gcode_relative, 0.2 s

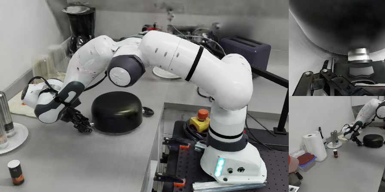R 574 -230 14, -58 -42 -69, -56 83 -4, 83. Camera 112 862 834, 16 -85 -50, -98 -18 0

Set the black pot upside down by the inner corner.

G91 G1 X0.5 Y-1.4 Z-0.8 A0.2 B0.1 C0.1 S88.0
